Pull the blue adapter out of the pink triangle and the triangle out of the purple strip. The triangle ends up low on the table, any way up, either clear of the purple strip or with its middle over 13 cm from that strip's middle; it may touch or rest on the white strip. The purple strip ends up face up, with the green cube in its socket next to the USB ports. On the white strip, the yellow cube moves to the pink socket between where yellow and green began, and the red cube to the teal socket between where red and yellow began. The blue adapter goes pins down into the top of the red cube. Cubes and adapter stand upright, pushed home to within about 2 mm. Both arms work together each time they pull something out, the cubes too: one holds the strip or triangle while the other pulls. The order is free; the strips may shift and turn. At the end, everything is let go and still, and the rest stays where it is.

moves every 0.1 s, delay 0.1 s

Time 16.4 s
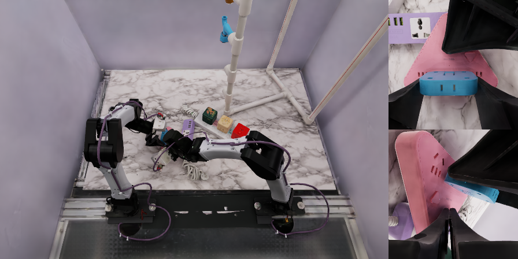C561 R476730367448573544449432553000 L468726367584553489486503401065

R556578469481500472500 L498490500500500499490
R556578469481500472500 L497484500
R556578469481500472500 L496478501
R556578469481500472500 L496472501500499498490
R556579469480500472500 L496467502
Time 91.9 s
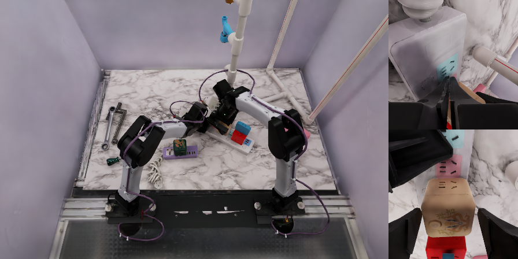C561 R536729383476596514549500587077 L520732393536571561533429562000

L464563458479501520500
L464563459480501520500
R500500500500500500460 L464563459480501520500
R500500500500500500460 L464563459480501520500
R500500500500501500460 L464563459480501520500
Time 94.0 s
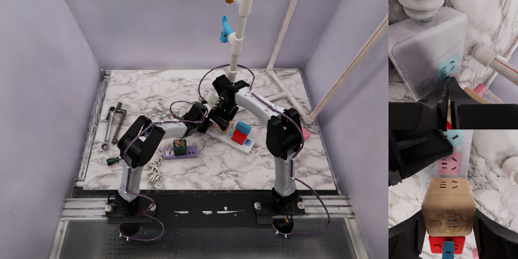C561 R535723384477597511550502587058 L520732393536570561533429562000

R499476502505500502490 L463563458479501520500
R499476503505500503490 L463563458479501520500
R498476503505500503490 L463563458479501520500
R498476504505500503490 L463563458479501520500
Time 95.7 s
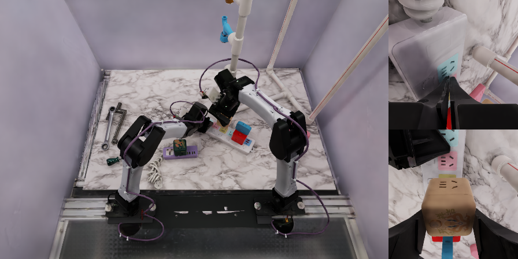C561 R535716384475596515550500587058 L520732393536570561533429562000

R500503500 L463563458479501520500
L463563458479501520500
L463563458479501520500
L463563458479501520500
L472546469485501515500
L481529479490501510500
L490511489495500505500
L499494499500500500500
R499501500 L494488491
R498501500 L489480484
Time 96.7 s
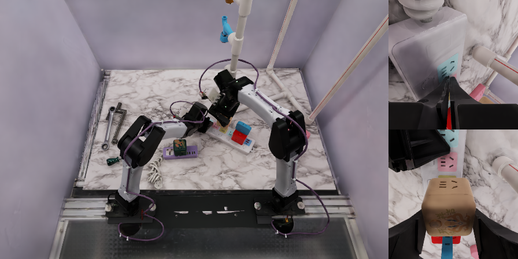C561 R535717384475596515550500587058 L520732393536570561533429562000

R490501504500500499490 L473469473
R483502509500501498490 L458460462
R477504512 L449466460
R475502511 L448478465498500502500
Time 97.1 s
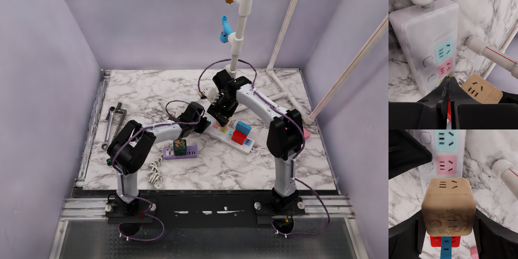C561 R532719387475596514550500587058 L514720385537568564531426560000

R484503505 L460496477496501504500
R493503502500502498490 L472512482494501505500
R499503501501503498490 L485516485494503505500
R500503502501502498490 L490515485494503504500
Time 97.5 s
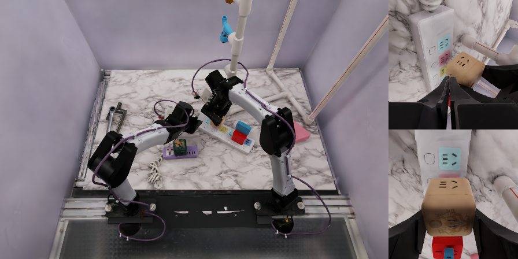C561 R527721388475596513550501587058 L506715383535567565530426560000

R500502502501502498490 L490514486495503504500
R500502501 L490514487495502503500
R500502500 L491512489496502503500
R500502501 L493505494497501501500
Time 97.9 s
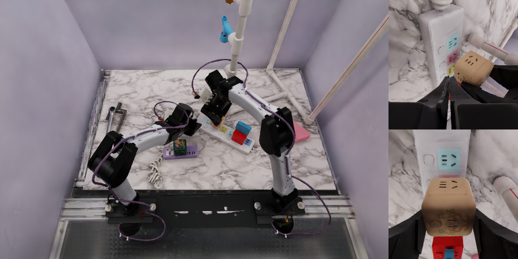C561 R527722388475596513550501586058 L505719380535571562534429562000

R500501501 L497497499
L499495501
L500496501
hold
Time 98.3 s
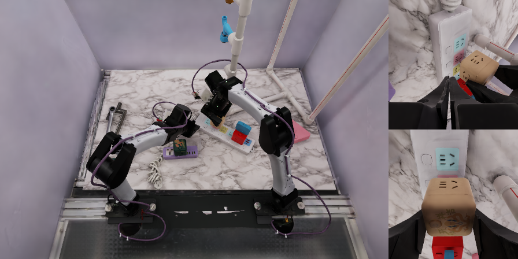C561 R528723388477596514551500586058 L504719380535571561534430563000

R499498500
R500498501
R500498501
R500498501
R500498501
R500498501
R500498501
R500498501
R500498501
R500498501
R500498501
R500498501
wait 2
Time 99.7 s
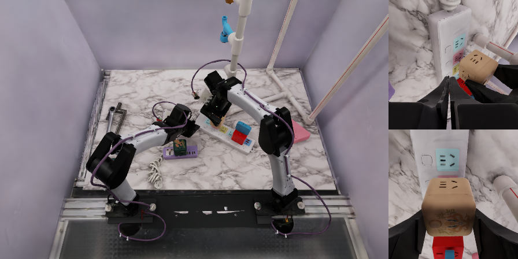C561 R527722388477596514551499586058 L503719380535571561534430563000

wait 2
R499500499
R497500499
R497500499
R497500499
R498501498
R498502498
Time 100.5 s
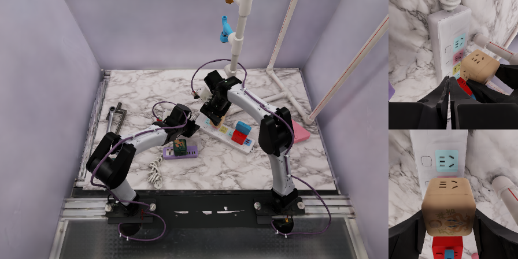C561 R527722389477596515551499586058 L503719380535571561534430563000

R498502498
R499502498
R499502498
R500502498
R500502499
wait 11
R501507499499500499490
R501514498497500498490
R501515498497500498490
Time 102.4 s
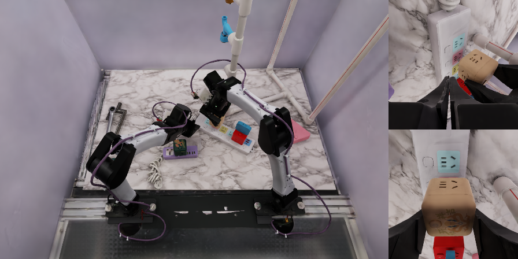C561 R527723388477596514551500586058 L504718380535571561534430563000

R501514498497500498490
R501510498500500500490
R501507499503500502490
R502509496502500501490
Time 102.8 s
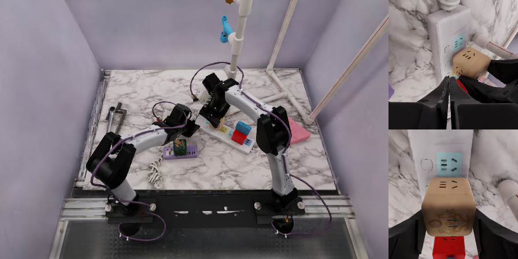C561 R527727388478597512551501586058 L504718380535571561534430563000

R504508495500500500490
R503508495
R503508495
R503508495
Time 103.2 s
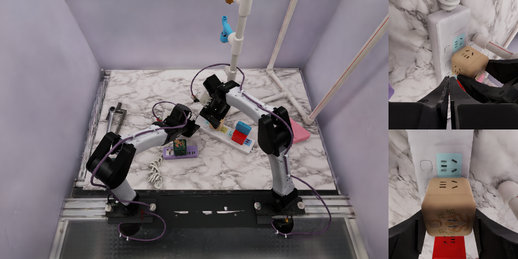C561 R527727388477596514551500586058 L504718380535571561534430563000

R503508495
R503508495
R503508495
R503508495
R503508495
R504514493497500498490
R506521491496500497490
R507526488494500496490
R509530485492500495490
R510528485491500494490
R510530483490499494490
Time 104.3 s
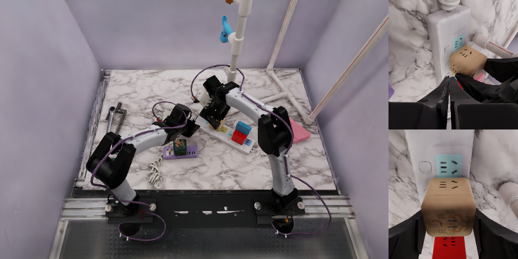C561 R527728388477596514551500586058 L504718380535571561534430563000

R510529483490499494490
R510529483491500494490
R507520489494500496490
R504511493497500498490
R502505496499500499490
R501500499501500500490
R501500499
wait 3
R500500499500500500521
R501500499500500500521
R501500499500500500520
hold
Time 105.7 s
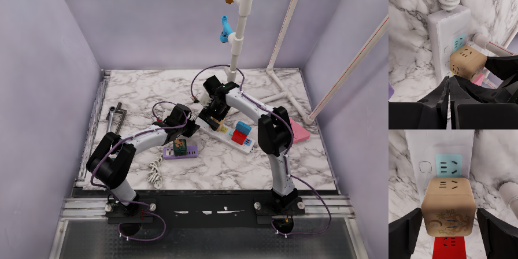C561 R527729388477596514551500586077 L504718380535571561534430563000

R501492499
R501484500 L501500500
R506471497504500505500 L511496496502500500500
R511458494507500510500 L520493491503500499500
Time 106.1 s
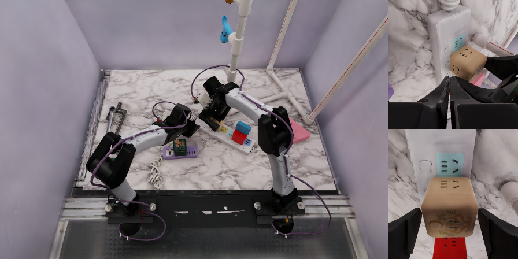C561 R527729387478597513551500586078 L504719380535571561534430563000

R522452487512500519500 L541485483506500497500
R529448485518500528500 L559478476509500495500
R538454484523500535500 L570472475511499494500
R539461486526499538500 L572468479513497493500
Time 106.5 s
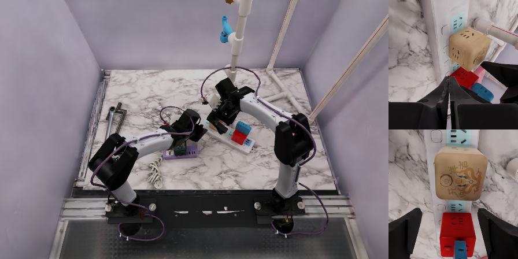C561 R538719377463590522554502584078 L518716371540568562535427558000

R540470485528498540500 L557478492511494494500
R542474484529496540500 L543491501510493495500
R537483485527495536500 L525509513507493497500
R531488487527493532500 L516520520505494498500
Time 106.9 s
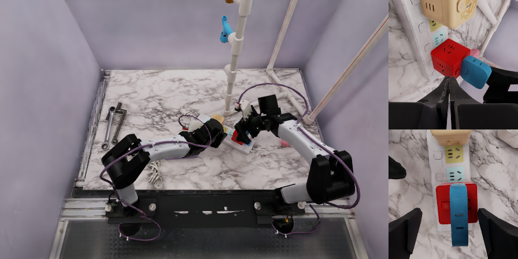C561 R556718368438567542561507579078 L534715367541562567531421553000

R515495493523491523500 L513522523504496498500
R506502496519490517500 L515519523505498497500
R497498502515490510500 L513510522505498496500
R495494506513492507500 L511503519505498496500
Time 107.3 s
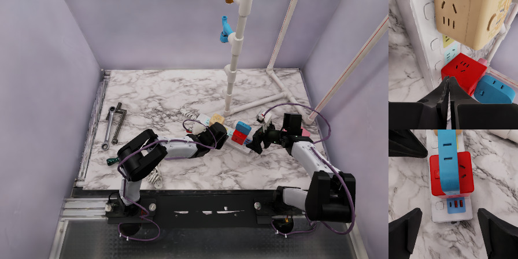C561 R561721364427548548558507581078 L537727372539563568531422554000

R496492508510494504500 L509494513505499496500
R498494506507496503500 L508489509505500496500
R499496504505497502500 L506488507504500497500
R500496503504497502500 L505490506503500498500
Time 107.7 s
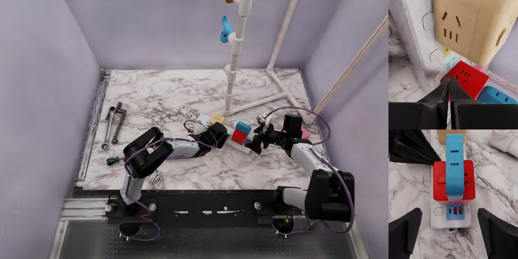C561 R560720365424544549555503583078 L538727374540560569528420553000

R500497502503497502500 L503492505
R500497502503497502500 L503492505
R500497502502498501500 L503493504
R499497502 L502496502
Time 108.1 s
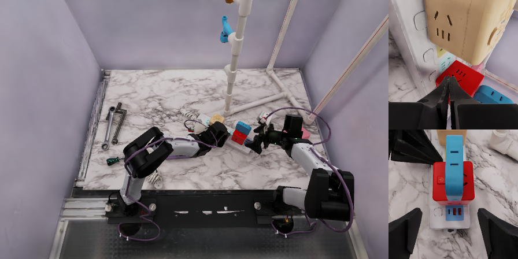C561 R560720365423542548554503584078 L539726375541559570527419552000

R500497501 L501498501
R500498501
R500498501
R500499501
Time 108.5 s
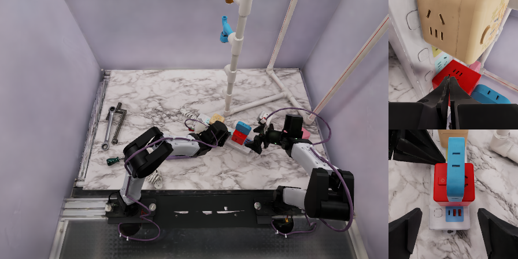C561 R560720365422541547553502585078 L539725375541558570528419552000

R501498501
R501499501
R501499501
R500499501
R500499501
R501499501
R501499501
R500499501
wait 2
L500504501
L501507502
L502512504500499500500
L502516506
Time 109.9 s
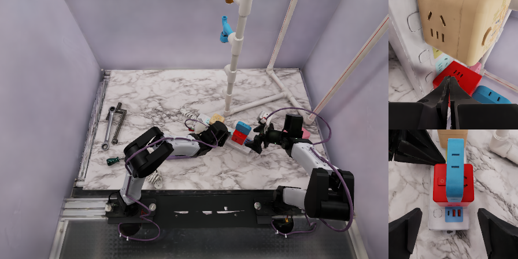C561 R560719366422541548553502585078 L539727375540559570528419552000

L502515506
L502512506
R495505506 L499510504500499501500
R489511511 L496510502499499502500
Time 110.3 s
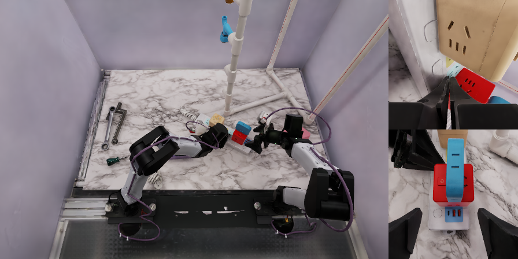C561 R560719366423541548553502585078 L540732376540559570528419552000

R483516517500501499500 L489520496496500507500
R478521519 L483531490494501510500
R482517516 L475544484490501515500
R488513513 L467557478487502520500
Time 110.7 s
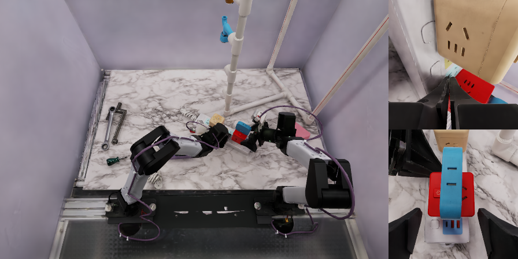C561 R554724370422543546552503585078 L540732376540559570528419552000

R494507508502502499500 L461566473485502523500
R497506503 L456574468483503527500
R498506499 L457572469483503526500
R498507497 L457571470483503526500
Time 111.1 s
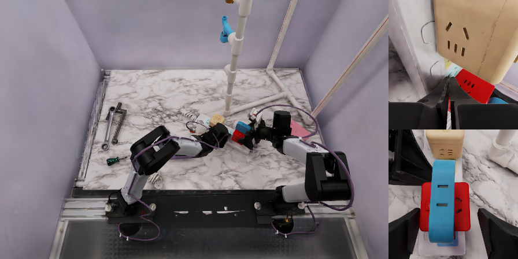C561 R553724373423542549554500584078 L540732376540559570528419552000

R498507496 L457572469483503526500
R498507496 L457571470483503526500
R498507496 L457571469483503526500
R499507496 L457571469483503526500
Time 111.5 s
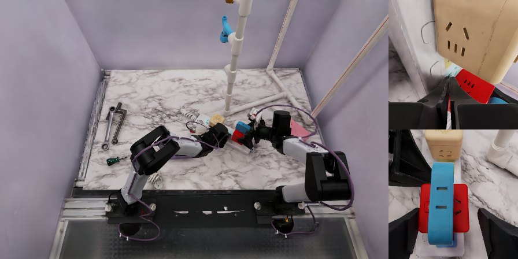C561 R553725373424542549554500584078 L540732376540559570528419552000

R499506496 L457571470483503526500
R500503498 L457571470483503526500
L457571470483503526500
L457571470483503526500
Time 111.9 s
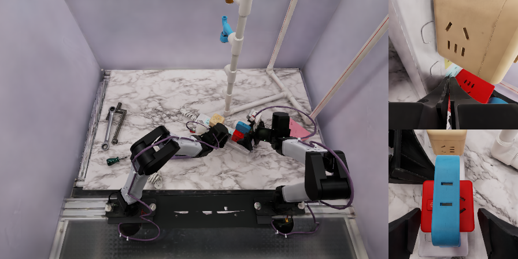C561 R553726372424543548554501584078 L540732376540559570528419552000

L457571470483503526500
R500499500500500500460 L457571469483503526500
R500499500500500500460 L457571469483503526500
R500499500500500500460 L457571470483503526500
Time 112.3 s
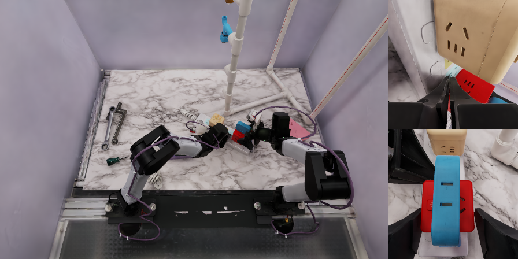C561 R553726372423543548554501584059 L540732376540559570528419552000

R501499501501500500460 L457571470483503526500
R501499501501500500460 L457571469483503526500
R500499501501500500460 L457571469483503526500
R500494502 L457571470483503526500
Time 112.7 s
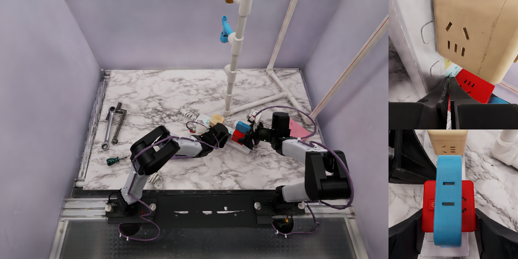C561 R553726372423543548554501584060 L540732376540559570528419552000

R499488503503500501490 L457571470483503526500
R499481505504499501490 L457571469483503526500
R498474507506499501490 L457571469483503526500
R497468508507498502490 L457571470483503526500
R497461510509498502490 L457571469483503526500
R496456511509498503490 L456571470483502526500
R495451513510497504490 L456571470483502526500
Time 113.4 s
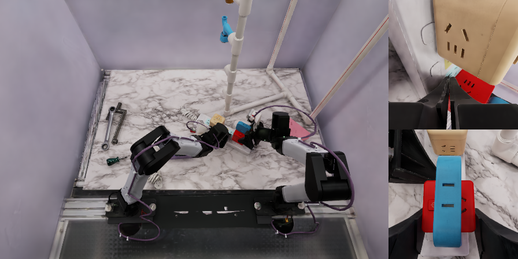C561 R553726371425546548555502584060 L541732376541559570529419552000

R494449514509497504490 L455571471484501526500
R493448515508498504490 L454572471484501526500
R492449515510497505490 L454573471483501526500
R491451514511497505490 L453574470483501527500
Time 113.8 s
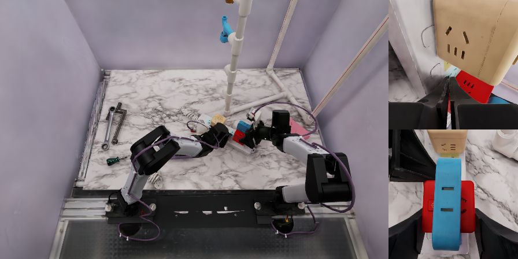C561 R554725371427550546556505583060 L542731376542558570528418551000

R491452514513497506490 L452575469483501528500
R491452514513496507490 L452575469482501528500
R491452515514496507490 L452575469482501528500
R491452515514496507490 L452575470483501528500
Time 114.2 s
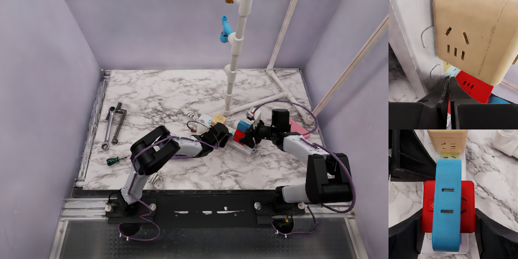C561 R554725371427551546556505583060 L542731376542558570528418551000

R490454514514496507490 L452576469482501528500
R489457513513496508490 L450578468482501529500
R488462512512495508490 L449581467481501530500
R488469510510494508490 L447585465480501531500
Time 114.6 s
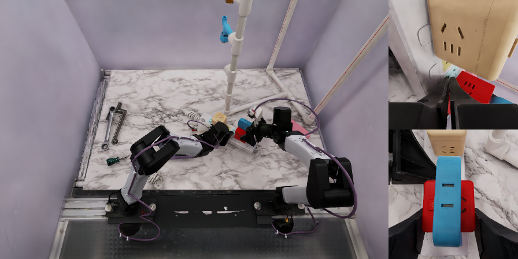C561 R555720373429550549558502582060 L543727378544554572524416548000

R488476507509494507490 L447589463479502532500
R489481505508494506490 L446593461477503532500
R489484504508493506490 L446594460477503533500
R489484503507493505490 L446594460477503533500
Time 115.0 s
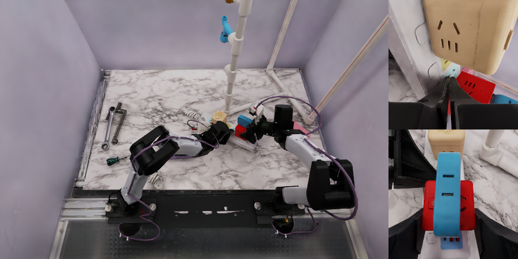C561 R555717374428548551558501581060 L543726379543552574522414547000

R490489502507493505490 L446595459476503533500
R490495500505494504490 L447597458476504534500
R491505497504494504490 L447598457475504534500
R492515495503495503490 L447598456475504534500
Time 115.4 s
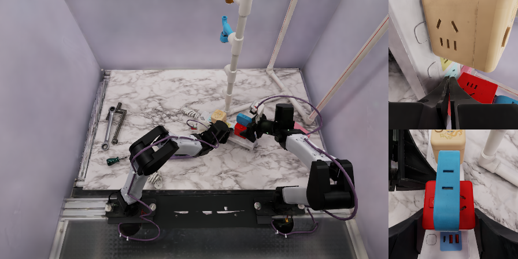C561 R550707377420533550551495586060 L540732378539558572528418550000

R505554487491502496490 L457571463481504525500
R513593482477508491490 L457571464481504525500
R517608480470512488490 L449580459479504529500
R519611480467514487490 L442589454476504533500
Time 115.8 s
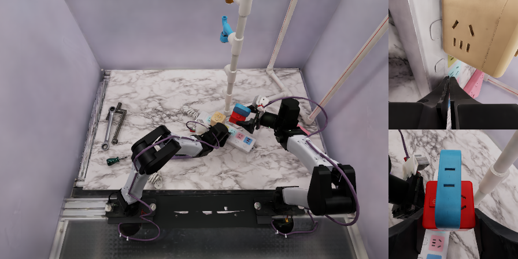C561 R546698378413518546543482588060 L540732378539557572528418550000

R519594483471514487490 L433599448473504537500
R519579486474513488490 L424608441470505542500
R518568489477513489490 L424607441470505542500
R517559492479512489490 L426605442471505541500
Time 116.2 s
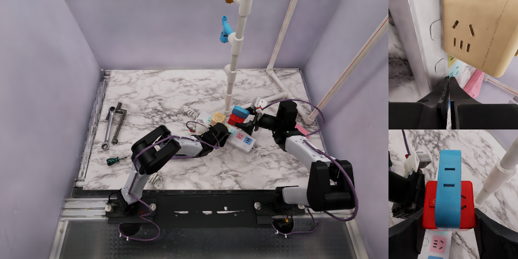C561 R545699378412517544542482589060 L540732378539557572528418550000

R517549496482512490490 L426604442471505541500
R516542501484512490490 L426605442471505541500
R516545502481513490490 L426605443471505541500
R516551504477515489490 L426605442471505541500
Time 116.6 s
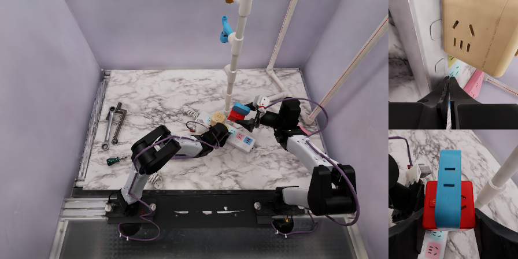C561 R544689379410510542539473588060 L540732378539557572528418550000

R518563503468517487490 L426605442471505541500
R519573501461520486490 L426605442471505541500
R521583500460520486490 L426604443471505541500
R522592499461520486490 L426605442471505541500
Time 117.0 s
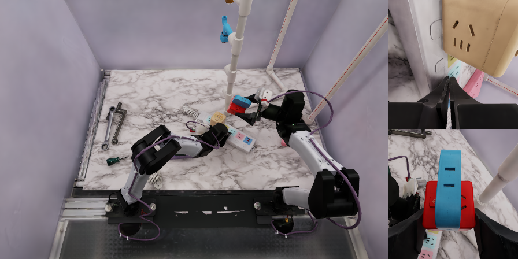C561 R542680380409509541537472589060 L540732378539557572528418550000

R524596499463520485490 L426605442471505541500
R524595501466520485490 L426605443471505541500
R524592502468520485490 L426605443471505541500
R524590502469520485490 L426604442471505541500
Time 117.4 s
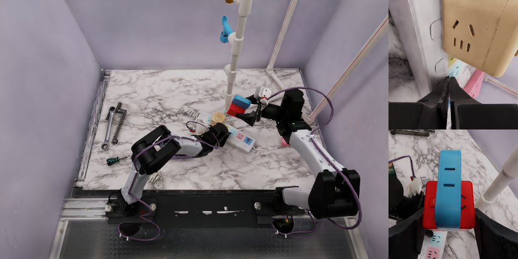C561 R543682379410512542538477590060 L540732378539557572528418550000

R523588501470519486490 L426605442471505541500
R522583500471517487490 L426605442471505541500
R520569498475515488490 L426605443471505541500
R518548499482514490490 L426605442471505541500
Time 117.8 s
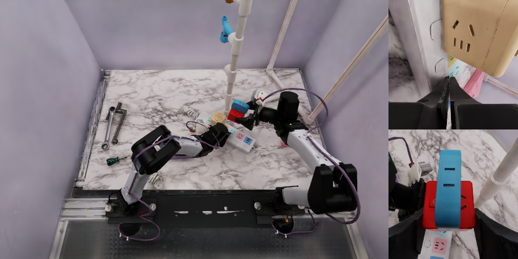C561 R545697379413524544542490590060 L540732378539557572528418550000

R516529500489512491490 L426604442471505541500
R513518501492510493490 L426605442471505541500
R510512501495508495490 L426605443471505541500
R507506501497505496490 L426605442471505541500
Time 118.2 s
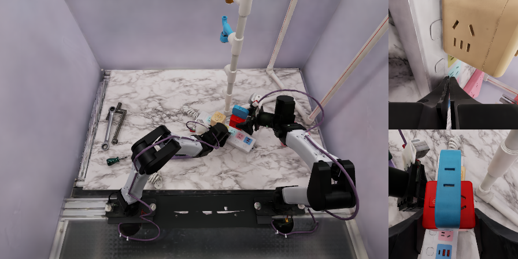C561 R548704378418533547548495587060 L540732378539557572528418550000

R504502502499503498490 L426604443471505541500
R502499501 L426605442471505541500
R500496501 L426605442471505541500
R499495501 L426605442471505541500
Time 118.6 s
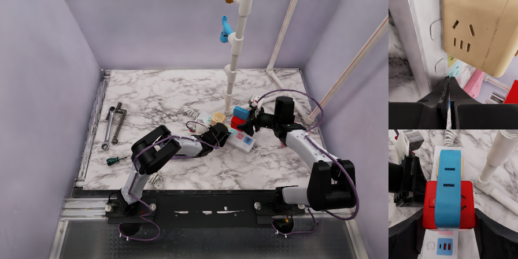C561 R549706378421537549551496586060 L540732378539557572528418550000

R499494501 L426605442471505541500
R499495501 L426605443471505541500
R499495501 L426605442471505541500
R499496501 L426605442471505541500
R499496501 L426605442471505541500
R499496501 L426604443471505541500
R499496501 L426605443471505541500
R499496501 L445577457477504531500
R499497501 L463550471484503520500
R499497501 L481523485491502511500
R499497501 L498497498497501501500
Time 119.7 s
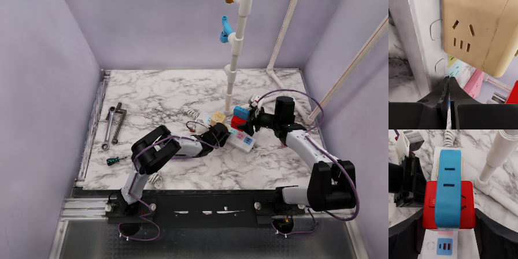C561 R549705378420536549551495586060 L540732378539557572528418550000

R499498502501500501490 L495492493497501502500
R498498502500501502490 L492487488497501502500
R492501505500503508490 L485474477496501503500
R487504506500504513490 L481460468497501502500
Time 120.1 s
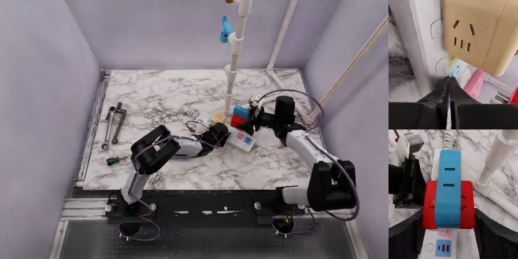C561 R548703379420533550551494586060 L539732377538560571530420552000

R487512504499504512490 L478443462
R489519502497503510490 L481429460
R494522503496502506490 L484435465
R497523502496502504490 L483450471
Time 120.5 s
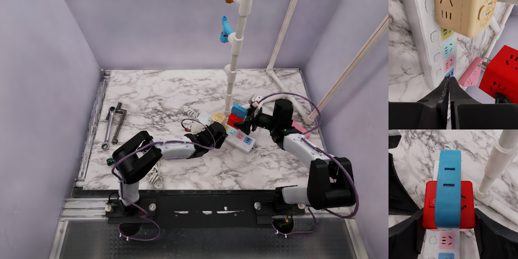C561 R545704381418524552553497585060 L535714367540559570531419551000

R499524500496501502490 L485475482498497501500
R499527498496501501490 L488492488497497502500
R500528497496501500490 L492495493498497500500
R500530497495501500490 L496491495
